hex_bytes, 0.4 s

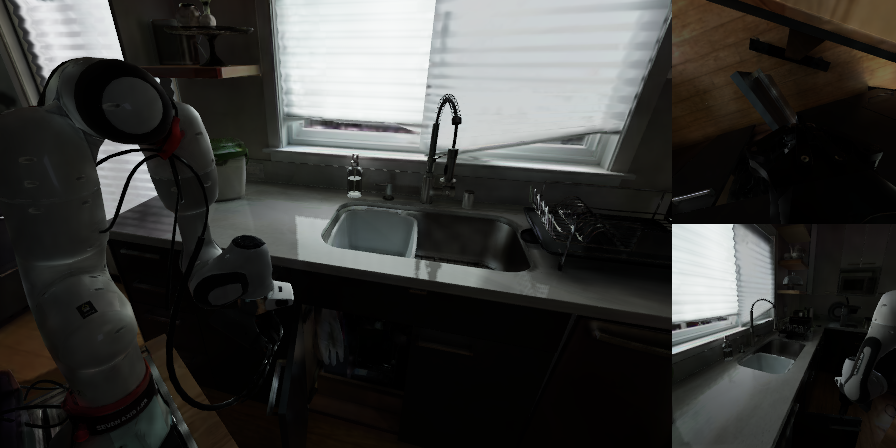R -195 706 629, -1 100 1, -84 -1 54, 1. Camera 568, 0 46 89, 100 0 0

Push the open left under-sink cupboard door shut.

867882A3C8168147F3FF6
